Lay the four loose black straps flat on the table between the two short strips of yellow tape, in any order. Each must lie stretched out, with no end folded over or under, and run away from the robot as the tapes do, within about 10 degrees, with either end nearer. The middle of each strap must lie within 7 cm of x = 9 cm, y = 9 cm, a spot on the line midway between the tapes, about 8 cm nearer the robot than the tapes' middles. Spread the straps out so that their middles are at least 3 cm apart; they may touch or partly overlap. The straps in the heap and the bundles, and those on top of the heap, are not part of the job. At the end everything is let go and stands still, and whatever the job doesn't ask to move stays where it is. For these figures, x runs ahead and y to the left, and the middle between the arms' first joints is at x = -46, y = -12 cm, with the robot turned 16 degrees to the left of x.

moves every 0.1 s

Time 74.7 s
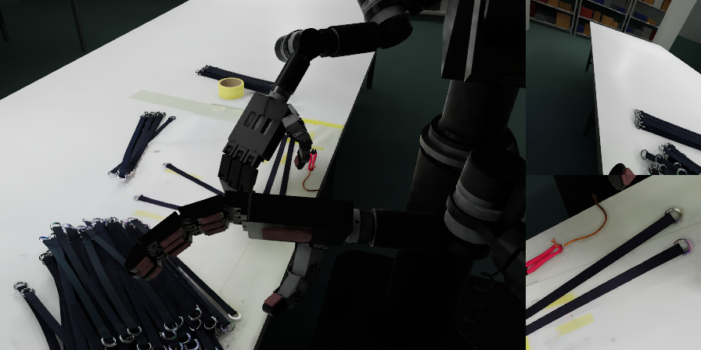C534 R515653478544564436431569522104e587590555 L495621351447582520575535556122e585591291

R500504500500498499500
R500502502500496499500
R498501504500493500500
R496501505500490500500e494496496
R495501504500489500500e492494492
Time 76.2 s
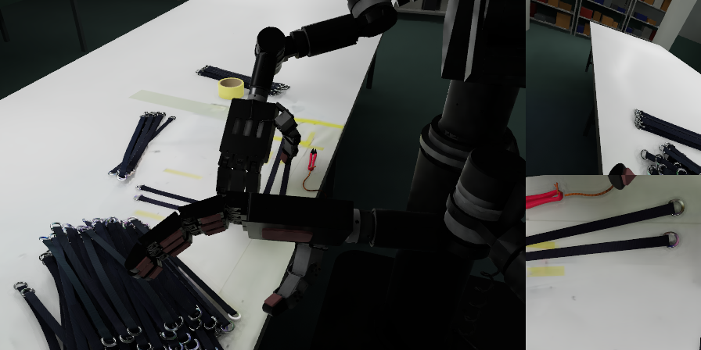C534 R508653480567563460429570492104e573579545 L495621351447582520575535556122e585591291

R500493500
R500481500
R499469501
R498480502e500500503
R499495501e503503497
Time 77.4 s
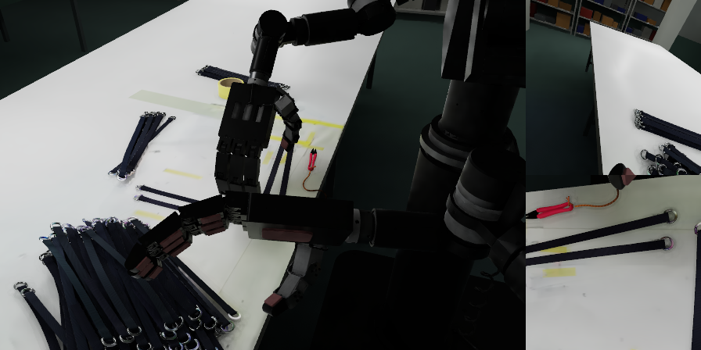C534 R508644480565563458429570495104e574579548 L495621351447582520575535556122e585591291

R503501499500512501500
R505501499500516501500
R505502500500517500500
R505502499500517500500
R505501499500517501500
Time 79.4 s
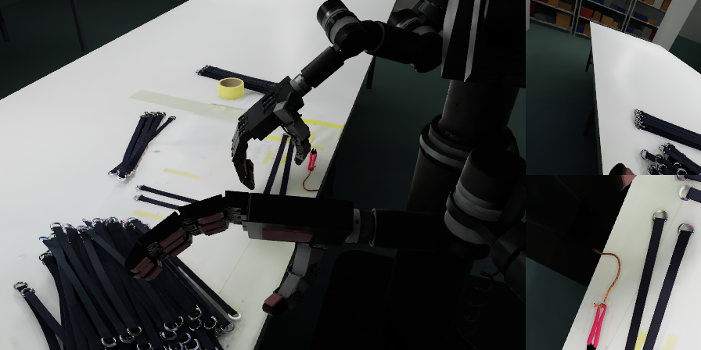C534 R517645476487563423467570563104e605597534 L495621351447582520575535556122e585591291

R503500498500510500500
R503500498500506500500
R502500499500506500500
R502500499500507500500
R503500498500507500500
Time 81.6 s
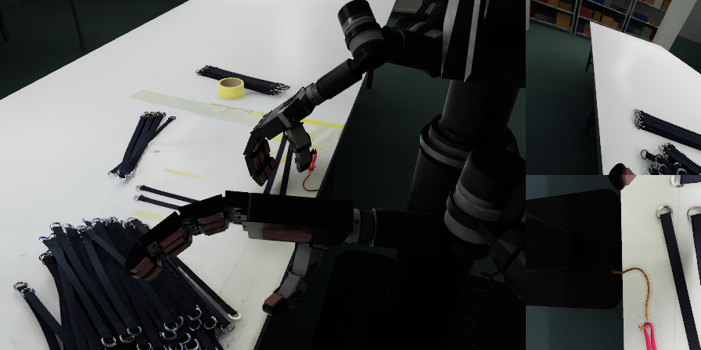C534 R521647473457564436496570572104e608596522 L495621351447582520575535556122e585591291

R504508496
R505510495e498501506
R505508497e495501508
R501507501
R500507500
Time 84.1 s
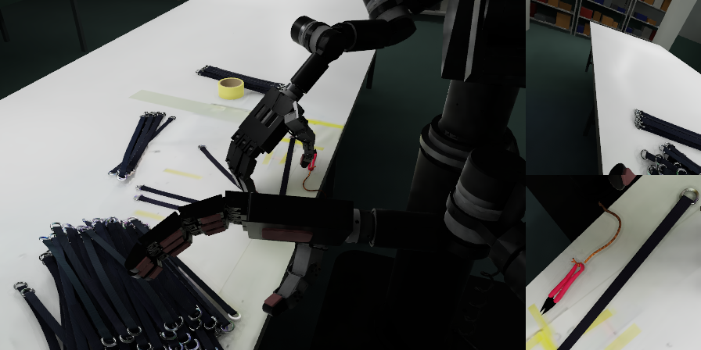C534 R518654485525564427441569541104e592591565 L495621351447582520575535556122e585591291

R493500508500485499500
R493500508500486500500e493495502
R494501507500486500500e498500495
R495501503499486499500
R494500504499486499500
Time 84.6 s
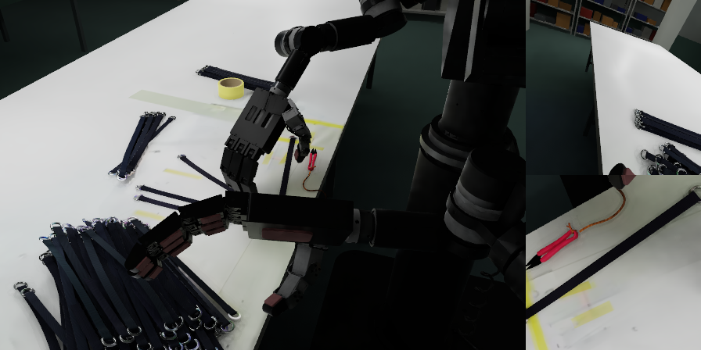C534 R515654488543564436432569524104e586587567 L495621351447582520575535556122e585591291

R494500503500487499500e493498488
R496500502500491500500e500503483
R499500499499495499500
R499492500
R500482500
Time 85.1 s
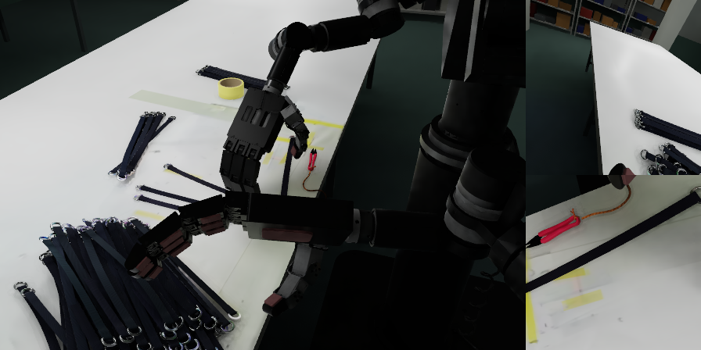C534 R514652489553563443430570513104e584586563 L495621351447582520575535556122e585591291

R497473492500504501500e499500495
R494468485500508501500e498500489
R497481489499504500500
R498495498
hold
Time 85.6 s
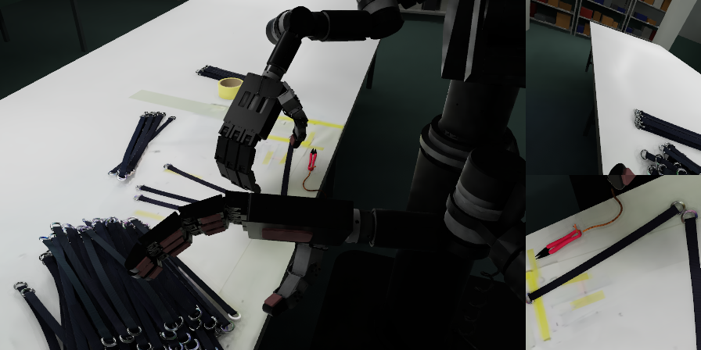C534 R512643485549563440431570517104e583586561 L495621351447582520575535556122e585591291

hold
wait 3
R502505502500499501500
R504511504500498501500
R505513505500498500500
R502508503
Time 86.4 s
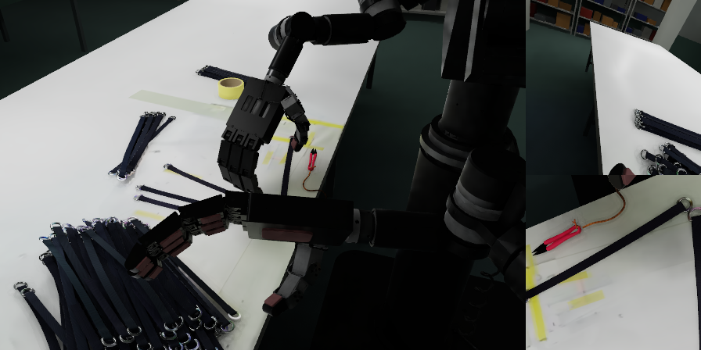C534 R513646487550564441430569516104e584587562 L495621351447582520575535556122e585591291

R502508503500498500500
R503511505500497500500
R504512505500497500500
R502510503
R501509501
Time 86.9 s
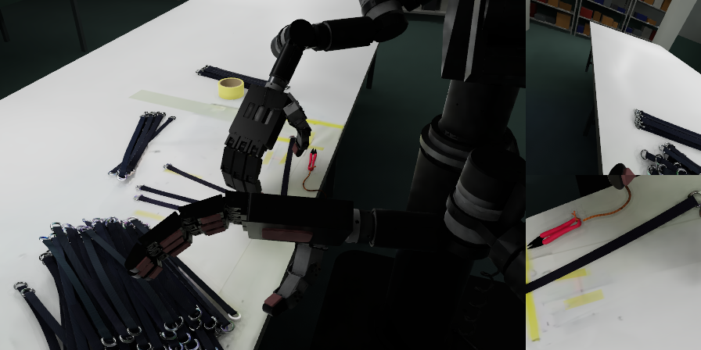C534 R514651489552564443429569513104e586588562 L495621351447582520575535556122e585591291

R501508500
R501507499
R496504500500499499500
R493502502500497499500
R489501503500494500500e490495489
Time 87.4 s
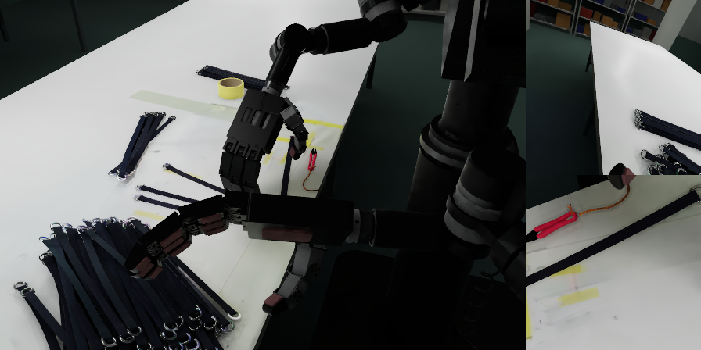C534 R512654489554564445429569510104e584587560 L495621351447582520575535556122e585591291

R487501503500491500500e487492485
R490500501500493500500
R498500497500491500500
R505500494500488500500
R507500492500492499500
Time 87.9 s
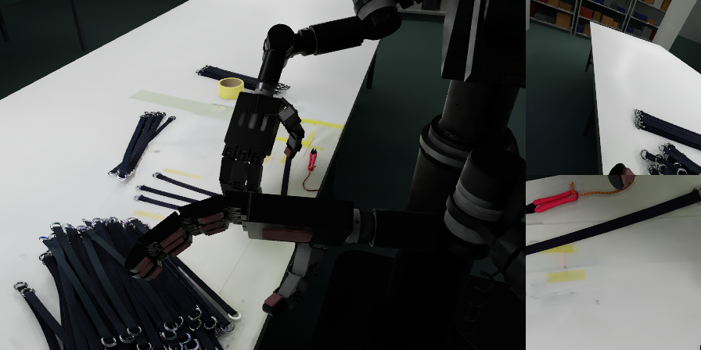C534 R510654488563564456428569497104e579584554 L495621351447582520575535556122e585591291

R507500493500495499500
R504498496
R501495499
R500493500
R500493501
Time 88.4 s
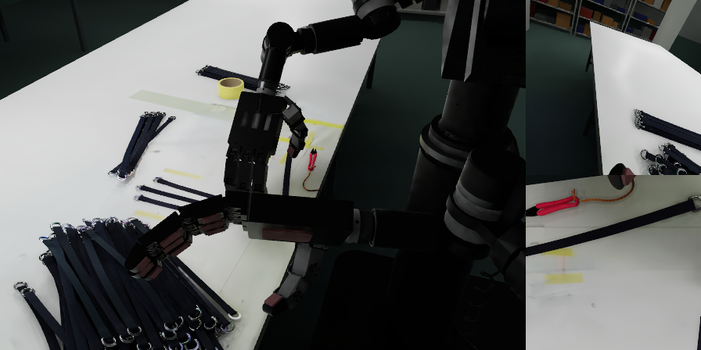C534 R512652487565563458429570494104e578583554 L495621351447582520575535556122e585591291

R500481501
R499469500e497497505
R498481501e499499501
R499495500
hold
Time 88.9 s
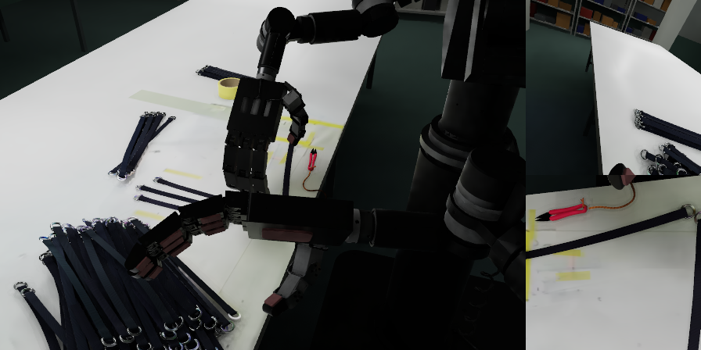C534 R512644487565564458428570494104e577582555 L495621351447582520575535556122e585591291

hold
hold
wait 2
R502500499500503500500
R503500498500507500500
R505501496500512501500
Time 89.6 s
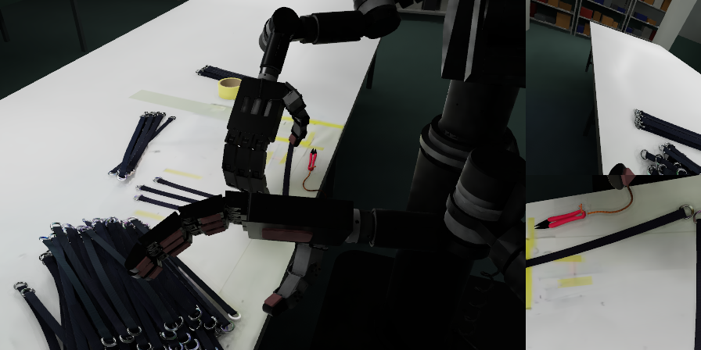C534 R513644486561563453428570501104e580584556 L495621351447582520575535556122e585591291

R508501494500516501500
R509501494500517500500
R509501494500517500500
R509501494501517501500
R509501494501518501500
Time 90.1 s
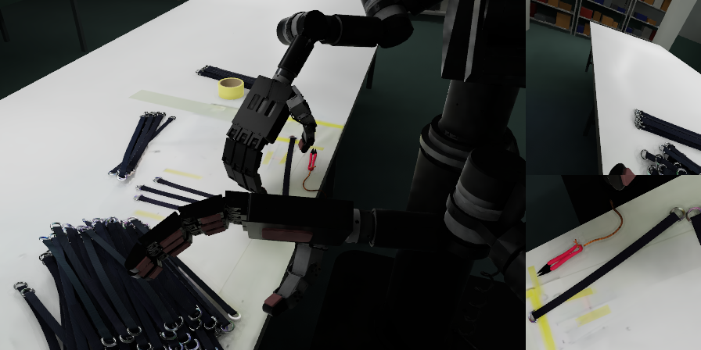C534 R518644482542564435433570525104e590591557 L495621351447582520575535556122e585591291

R509501494500517501500
R509501494500517500500
R509501493500518500500
R509500492500517501500
R510500492500517500500
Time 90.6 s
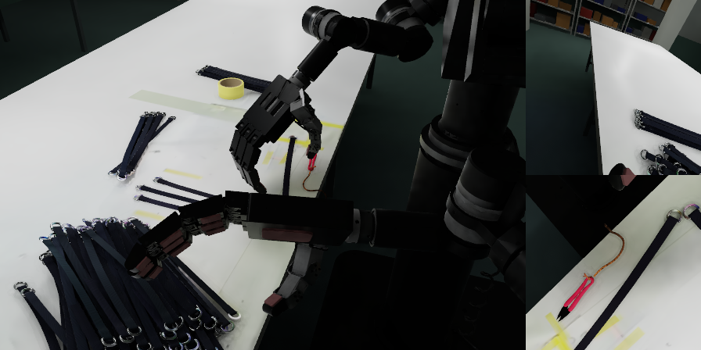C534 R522644479517564425445569546104e601597549 L495621351447582520575535556122e585591291

R509500492500517500500
R505500495500509500500
R506500495500509500500
R507500495500514500500
R507500494499510500500
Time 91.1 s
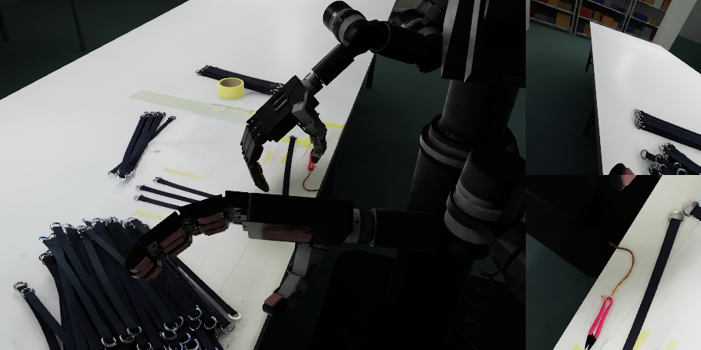C534 R525645477500564423457569558104e610600540 L495621351447582520575535556122e585591291

R505500495499509500500
R505501495500511500500
R506500494500510500500
R505500496500506500500
R504500497500506500500
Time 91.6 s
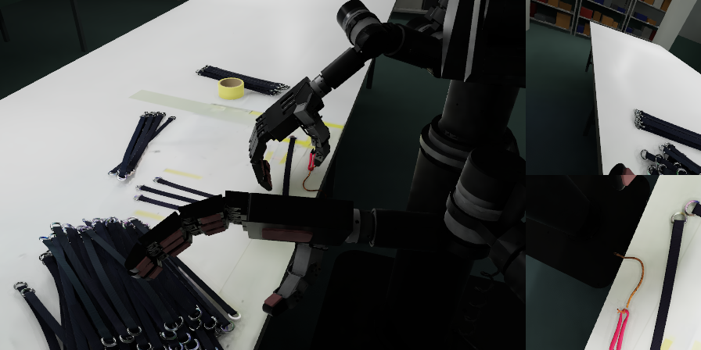C534 R528645475487563424467570564104e616600532 L495621351447582520575535556122e585591291

R504500497500508500500e503500493
R504500496500507500500e501499494
R503500497501506500500
R504500497500506500500
R502500498500503500500
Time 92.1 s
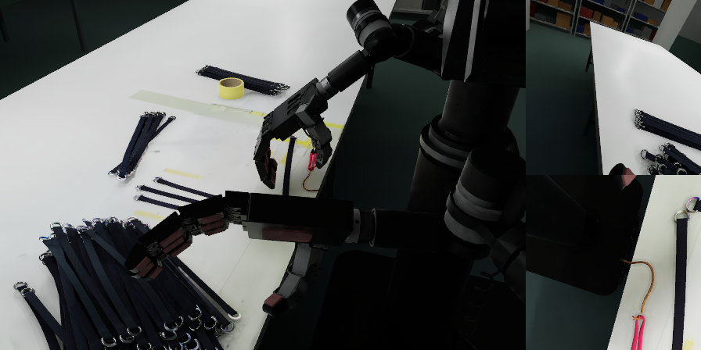C534 R529645473477564426476569568104e618600527 L495621351447582520575535556122e585591291

R502500498500503500500
R502500498500505500500e498500500
R503500497500504500500e496500501
R501499499500503500500
R502500498500504500500
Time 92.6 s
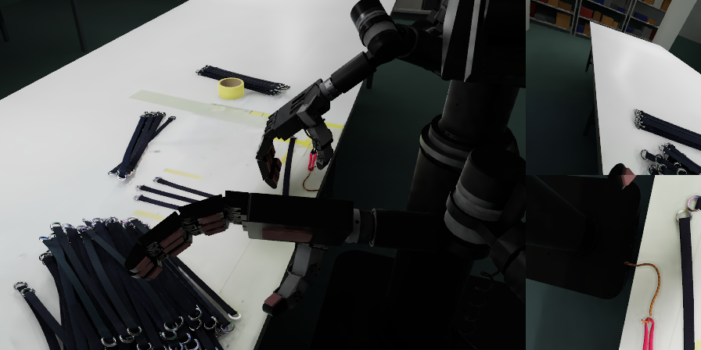C534 R530645472471563428481570569104e618600526 L495621351447582520575535556122e585591291

R502500498500504500500
R502500498500503500500
R502500498500503500500e497500501
R502500498500503500500e495500502
R501500499500503500500
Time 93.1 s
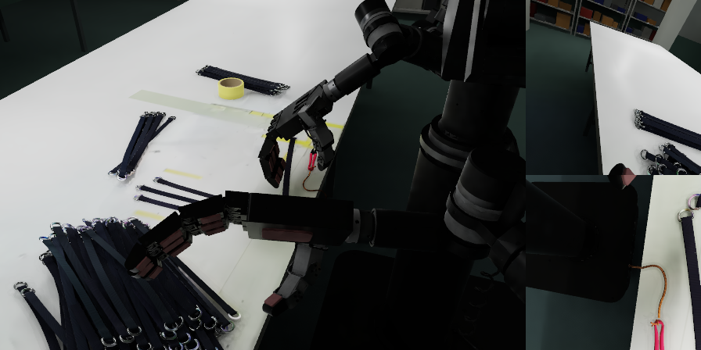C534 R531645472466563430486570570104e618599524 L495621351447582520575535556122e585591291

R502500499500504500500
R502500498500504500500
R502500498500504500500
Re495500502
Re494500505
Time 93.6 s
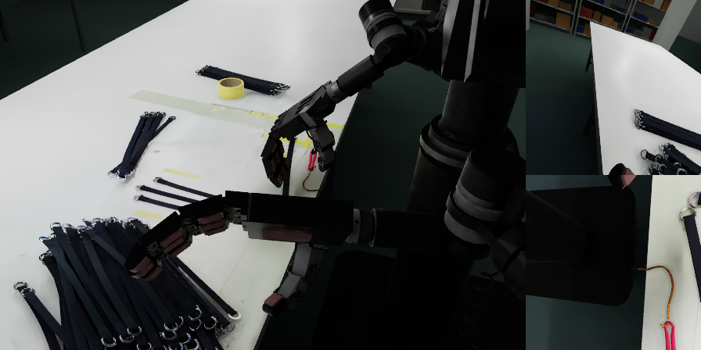C534 R532645471462563432490570571104e618599523 L495621351447582520575535556122e585591291

hold
hold
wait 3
R503505498500499500500
R506510496
R506508497500499500500
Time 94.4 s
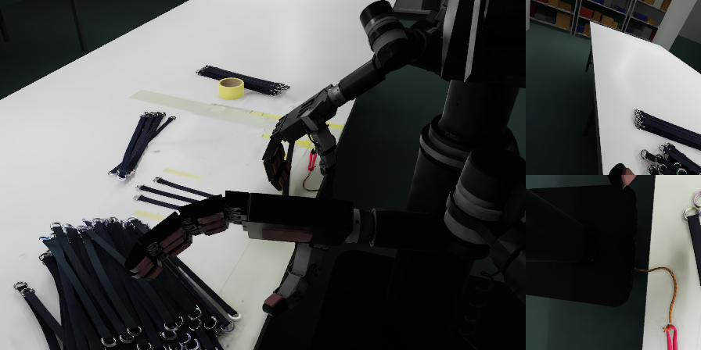C534 R533647470463563432489570571104e618599524 L495621351447582520575535556122e585591291

R506508498500498500500
R506511497e499502508
R505509497e496501507
R502506500
R501507500
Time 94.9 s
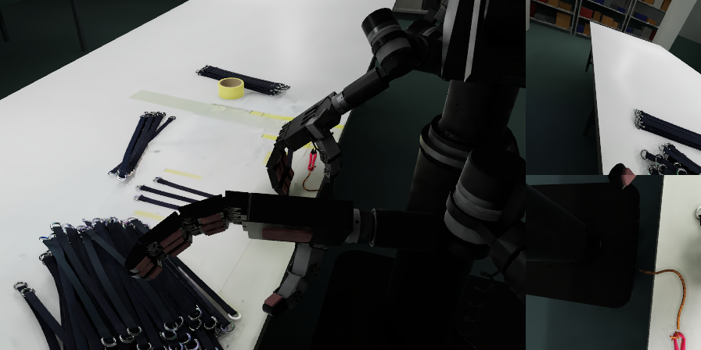C534 R536651469464563431488570571104e618600526 L495621351447582520575535556122e585591291

R500508500
R500507501
R501505502501497500500
R502503503501495500500
R502501506500492500500e495503521
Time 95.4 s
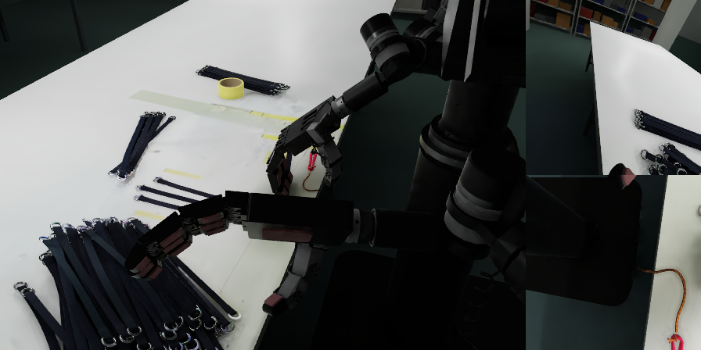C534 R536654469468563430484569570104e618601530 L495621351447582520575535556122e585591291

R503500509500488500500e494504528
R502501511500487500500
R502501511500487500500
R501501512500486500500
R499501512500486500500
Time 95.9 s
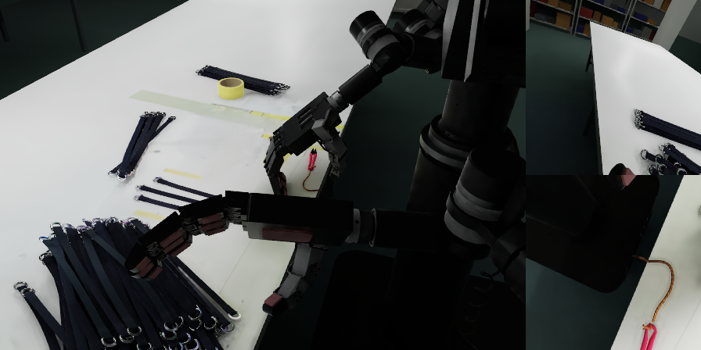C534 R538654474487563424466570563104e615602545 L495621351447582520575535556122e585591291

R498500513500486500500
R497500513500486500500
R496501513500487500500
R495501513500487500500
R493501513501486500500
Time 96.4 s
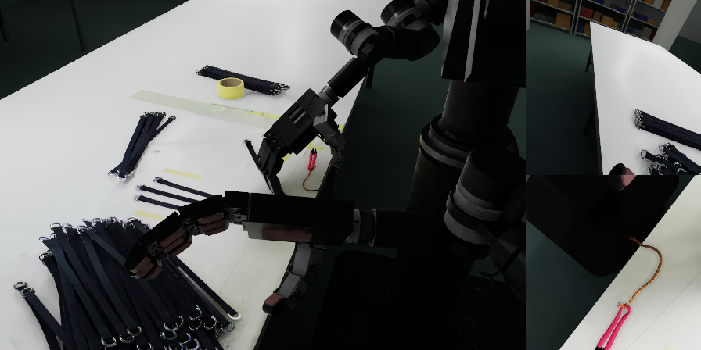C534 R536654480509563423450570552104e608599560 L495621351447582520575535556122e585591291

R492500513501486500500e488493520
R491500513500487500500e489493517
R491501511499487499500
R494501508500492500500
R493500508501493500500e495497504
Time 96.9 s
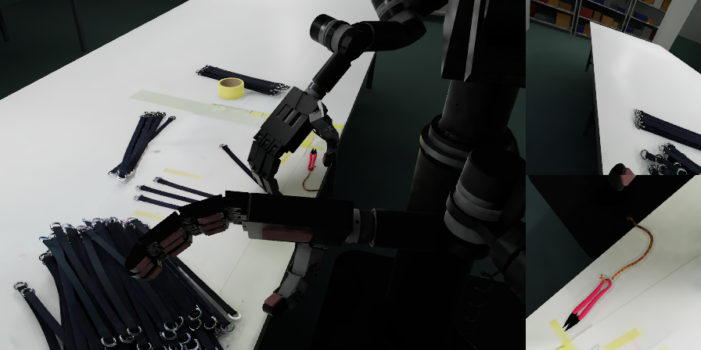C534 R532654485526564427440569539104e601595570 L495621351447582520575535556122e585591291

R491500509501489500500e492495505
R493500506499493499500
R492501506500493499500
R489501508500490500500
R491500508500492500500e497499498
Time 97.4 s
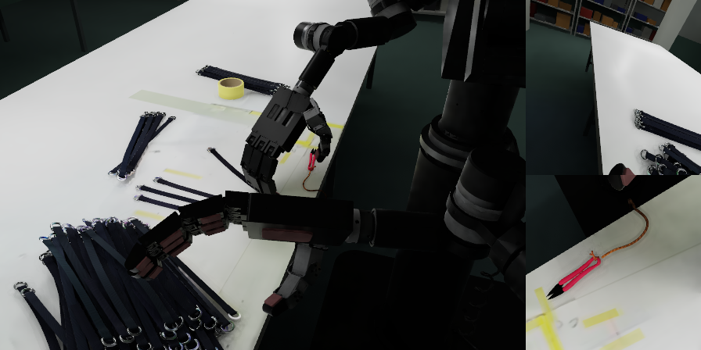C534 R527654489538564433434569528104e595591573 L495621351447582520575535556122e585591291

R491500507500492500500e500502492
R491501504499491499500
R490500505500493499500
R493500504500495500500
R494500503500495500500e501503489
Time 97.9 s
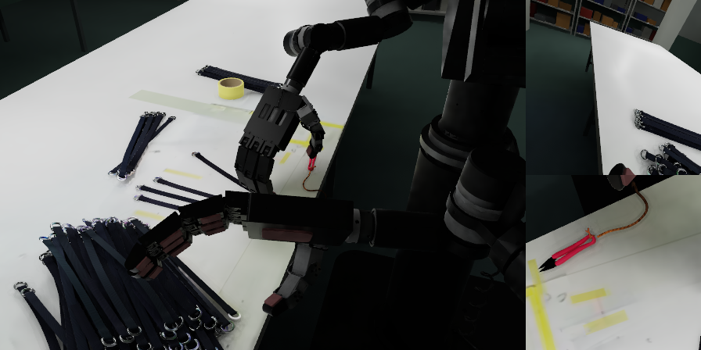C534 R523654492547564439430569519104e592590571 L495621351447582520575535556122e585591291

R497491502e503504489
R501483499
R497474492500504500500
R494468485500508501500
R495480490500504501500
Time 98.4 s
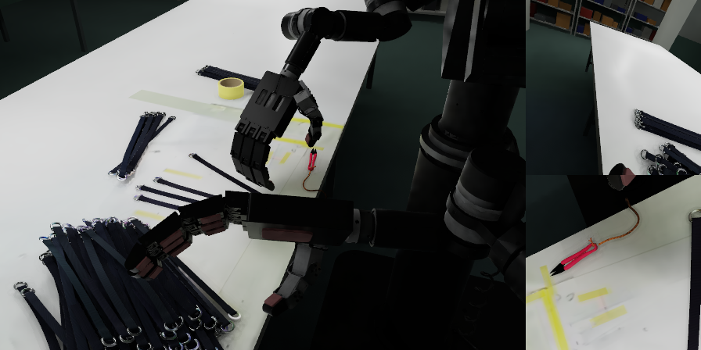C534 R521643488544563436432570522104e590590568 L495621351447582520575535556122e585591291

R498495498
hold
hold
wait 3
R502506500500502500500
R504511500500503501500
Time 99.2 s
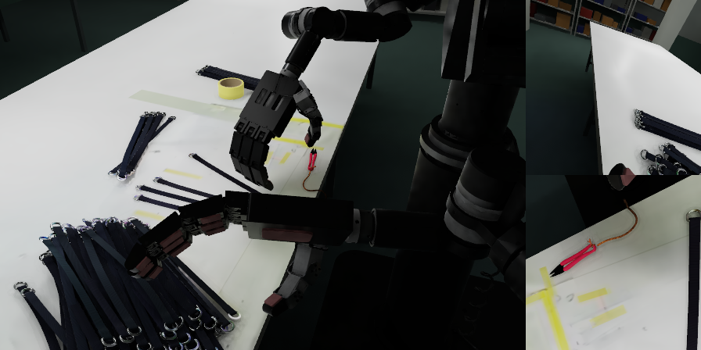C534 R522644488543563436432570524104e591590567 L495621351447582520575535556122e585591291

R506513501500503500500
R506513501500503500500
R505514501500504500500
R506513501500504500500
R504510500
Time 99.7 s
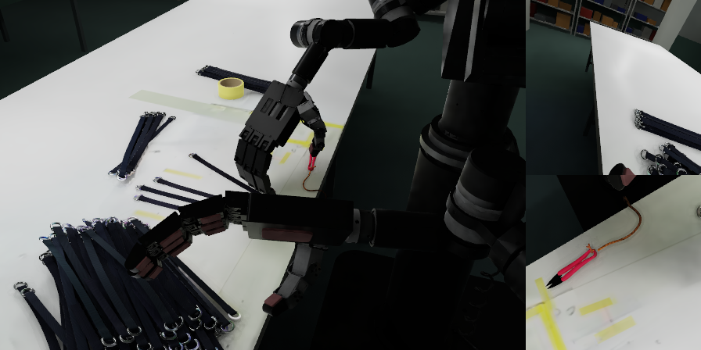C534 R524651488538564433433569528104e597593567 L495621351447582520575535556122e585591291

R501509500
R500508500
R500507500
R499504504500498500500
R498502507500496499500
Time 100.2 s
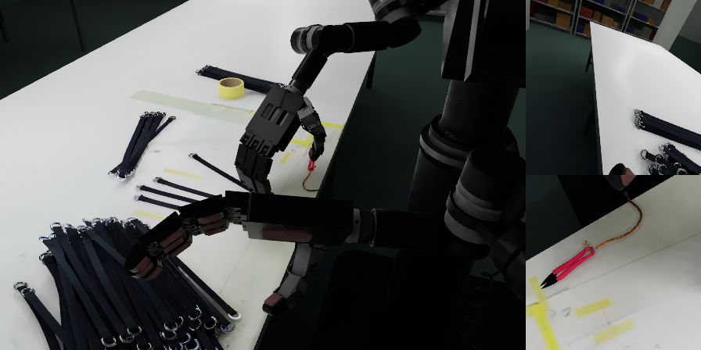C534 R524654489540563434433569526104e597593567 L495621351447582520575535556122e585591291

R495501510500494499500
R493501512500492500500e494496502
R492501512500492500500e494497500
R496501506500496500500
R493500505500496500500
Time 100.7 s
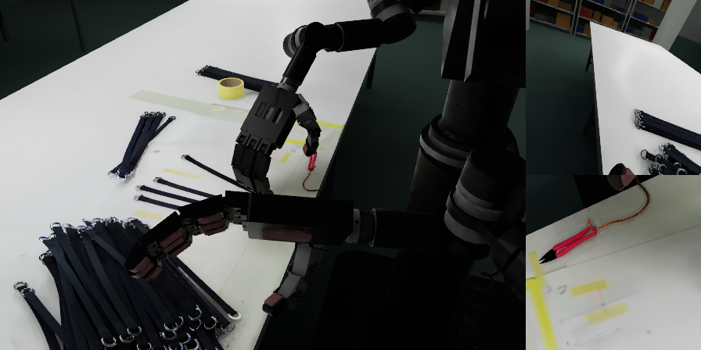C534 R521654494547564439430569519104e594591569 L495621351447582520575535556122e585591291

R489500507500492500500
R488500508500491499500
R493500504500495499500
R492500502500496500500e494498490
R489500502500493500500e490496486
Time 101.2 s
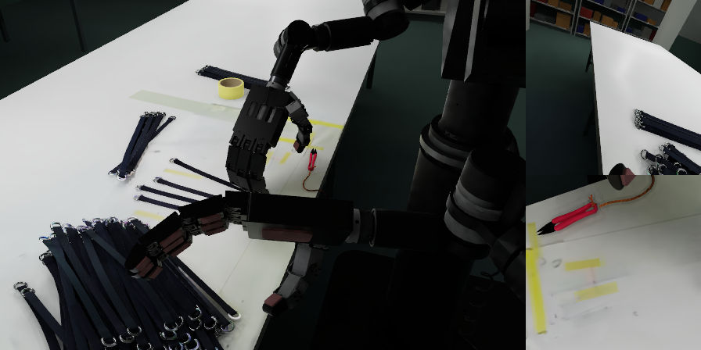C534 R515654497556564447428569508104e587588566 L495621351447582520575535556122e585591291

R487500500500492499500
R490500500500495500500
R490500500500495500500
R488500500500493500500
R487500499500494500500
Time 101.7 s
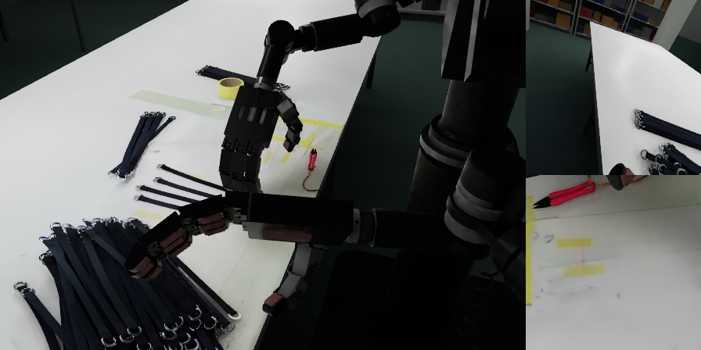C534 R509654497562564454428569499104e580584560 L495621351447582520575535556122e585591291

R490500498500495499500
R492500498500496499500
R492500499500496500500
R495497499
R499494499
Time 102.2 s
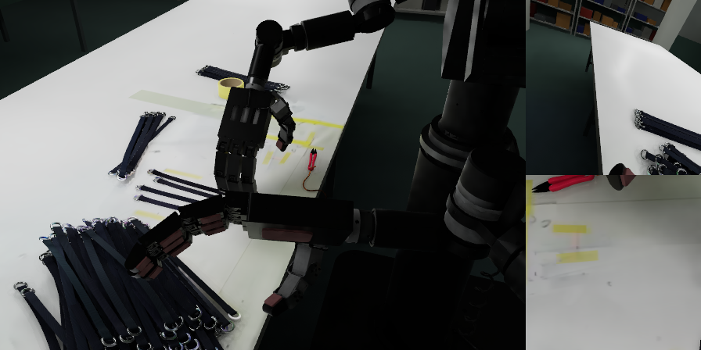C534 R506653496565564458428570494104e575580556 L495621351447582520575535556122e585591291

R500493500e502501498
R499493501e502502497
R500481499
R500469500
R499481502
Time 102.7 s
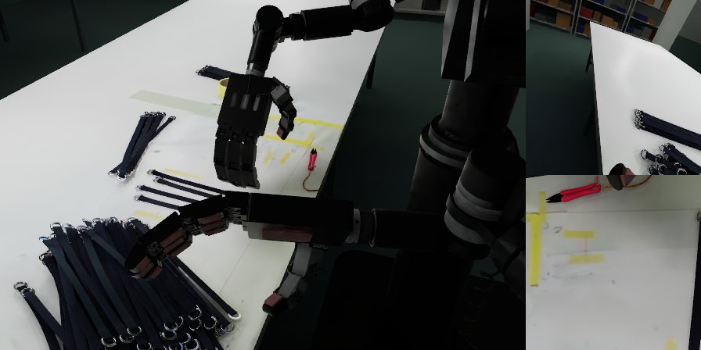C534 R506644496565563458429570494104e574579557 L495621351447582520575535556122e585591291

R499496501
hold
hold
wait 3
R496494498500503500500
R492488497500506500500
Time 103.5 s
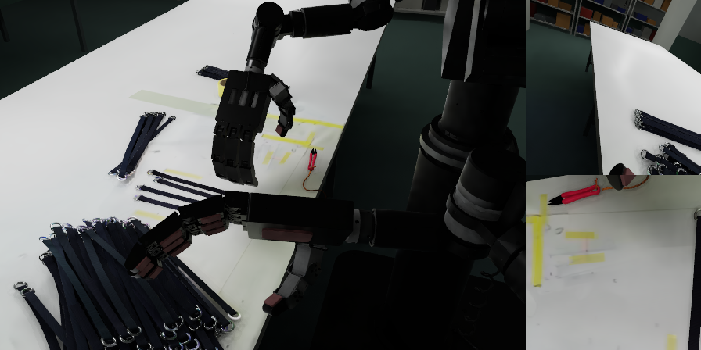C534 R505642496564563456429570497104e574578558 L495621351447582520575535556122e585591291

R486478495500510500513
R482470492500513500513
R479467492500514501500
R479467492500515501500e493493493
R479466492501514501500e492492489
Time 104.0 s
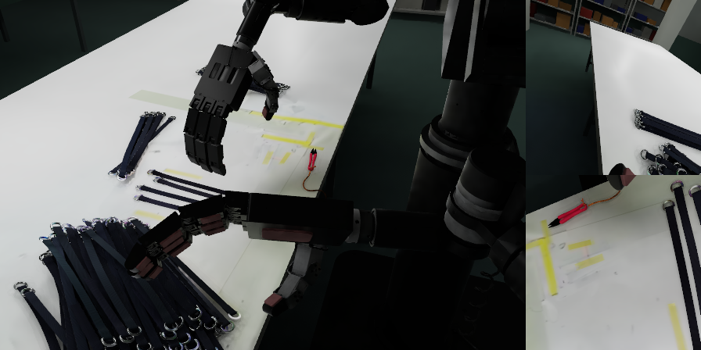C534 R495626492550563441431570516117e570574557 L495621351447582520575535556122e585591291

R480466490500514501500
R480466491500514501500
R480467491500514501500
R485475493501511501500e493491486
R490483496501507501500e497496484
